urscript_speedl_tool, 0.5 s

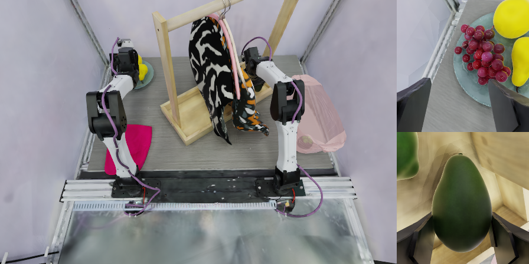R 294 858 719, 25 85 46, 92 -36 17, 60. L -376 744 739, -48 37 79, 87 33 37, 68. Camera 902, -1 89 46, 100 1 0

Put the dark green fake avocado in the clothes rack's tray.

speedl(in_tool([0.001, -0.002, 0.000, 0.02, 0.00, -0.01]), a=5) # right
rq_move(30) # right
speedl(in_tool([0.000, 0.000, 0.000, 0.00, 0.00, 0.00]), a=5) # left
rq_move(54) # left
